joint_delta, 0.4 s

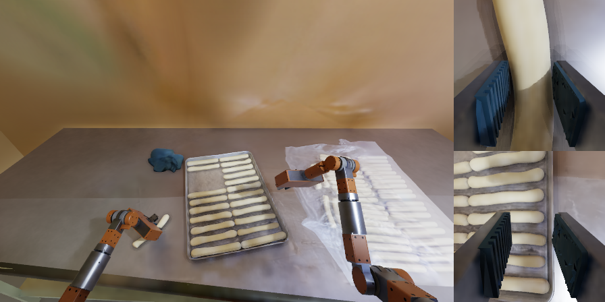R joints 133 -86 -88 -77 20 95 -6, 603 -246 223, 41 28 -87, 19 -96 -22, 28. L joints -96 -89 99 -90 -10 73 28, 519 345 22, 36 -19 -91, -59 -80 -7, 28. Torso joints 392. Base. Camera 57 0 866, 78 1 -63, 0 -100 0

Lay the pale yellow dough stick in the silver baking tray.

R500500500500500500500499 L490500502448501565486499 B500500500
